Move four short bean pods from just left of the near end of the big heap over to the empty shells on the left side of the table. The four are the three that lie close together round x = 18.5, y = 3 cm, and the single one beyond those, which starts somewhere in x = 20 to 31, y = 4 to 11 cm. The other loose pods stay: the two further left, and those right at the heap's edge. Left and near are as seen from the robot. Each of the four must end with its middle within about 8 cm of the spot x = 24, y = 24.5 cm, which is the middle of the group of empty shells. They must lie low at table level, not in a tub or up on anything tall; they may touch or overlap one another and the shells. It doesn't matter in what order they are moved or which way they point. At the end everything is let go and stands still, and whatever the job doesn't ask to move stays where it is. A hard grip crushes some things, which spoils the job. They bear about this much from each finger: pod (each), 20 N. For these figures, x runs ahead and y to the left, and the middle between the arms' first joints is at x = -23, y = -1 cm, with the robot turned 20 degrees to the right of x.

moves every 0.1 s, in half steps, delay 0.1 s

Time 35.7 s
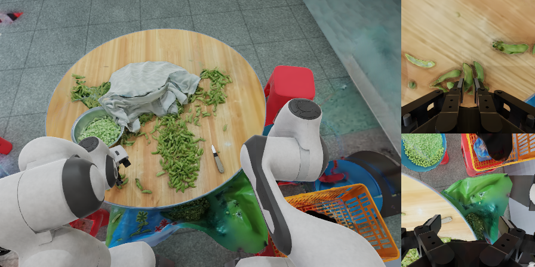C560 R555691329499600499497499400085e551608211 L409759343500600500562500421015e429604280

hold
hold
hold
hold
hold
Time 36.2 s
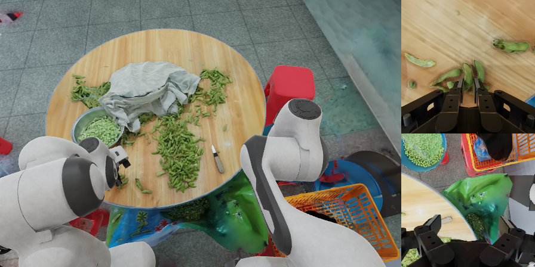C560 R555691329499600499497499400085e551608211 L409759342500600500561500421015e429605280

hold
L500498500500498500505
L500496500500498500505
L506492496
L512486495
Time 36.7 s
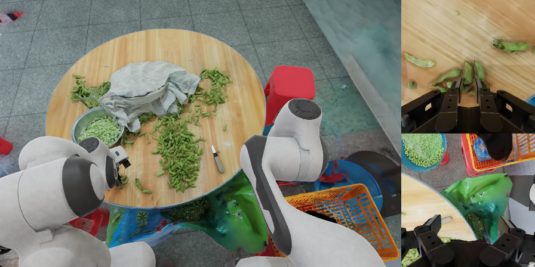C560 R555691329499600499497499400085e551608211 L409759342500600500561500421020e429604280

L526472497500500500506
L539460501500502500506
L564458506500504500500
L585464508498506499500
L573472505
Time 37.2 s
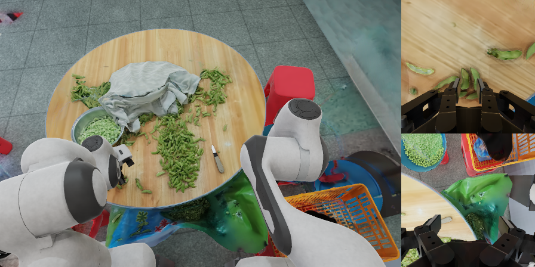C560 R555691329499600499497499400085e551608211 L415756344500600501558501419026e432604278

L580480505496504498500
L581486506496506498500
L580488505
L587490509498506499500
L592490512498506499500
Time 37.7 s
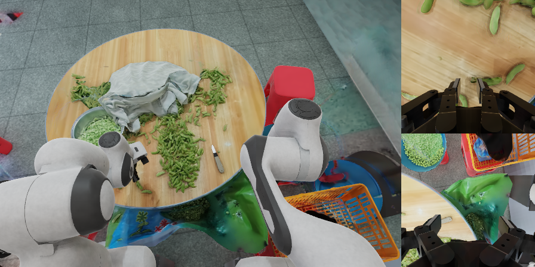C560 R555691329499600499497499400085e551608211 L430755346500600501553501415026e436603276

L585490512498506499500
L582490515497504501500
L572490517497504501500
L563492517
L547494514496502500500
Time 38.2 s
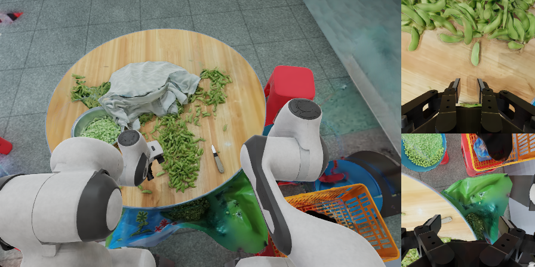C560 R555691329499600499497499400085e551608211 L445754349500600502548502412026e439603277

L539502512
L533508509
L530512508496500500500
L527514509
L522512509
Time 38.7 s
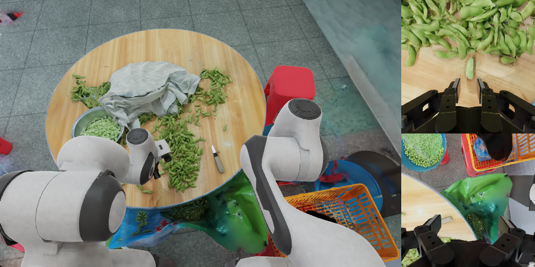C560 R555691329499600499497499400085e551608211 L450754349500600502546501411026e440603278

L517514511
L513516511
L509520509
L509520509
L506516510
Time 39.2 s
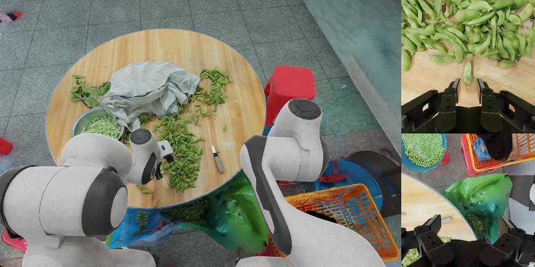C560 R555691329499600499497499400085e551608211 L451756349500600501546501411026e440604280

L506510510
L505506512
L505504512
L505502512
L505502509
